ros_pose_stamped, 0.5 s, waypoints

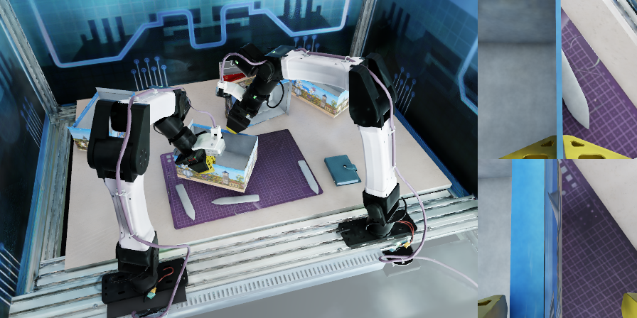R 346 0 151, 13 48 -87, 86 -49 -14, 64. L 226 96 110, -31 -52 -80, -86 51 0, 2. Camera -438 176 856, 67 -16 -73, -24 -97 -1
right_pose: {position: {x: 0.3456, y: -0.0004, z: 0.1505}, orientation: {x: -0.843, y: -0.472, z: -0.179, w: 0.184}}
right_gripper: {position: 0.0640}
left_pose: {position: {x: 0.2259, y: 0.0957, z: 0.1099}, orientation: {x: 0.470, y: -0.824, z: 0.156, w: 0.275}}
left_gripper: {position: 0.0019}

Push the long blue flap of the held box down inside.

right_pose: {position: {x: 0.3418, y: 0.0116, z: 0.1525}, orientation: {x: -0.846, y: -0.465, z: -0.189, w: 0.181}}
right_gripper: {position: 0.0383}
left_gripper: {position: 0.0000}
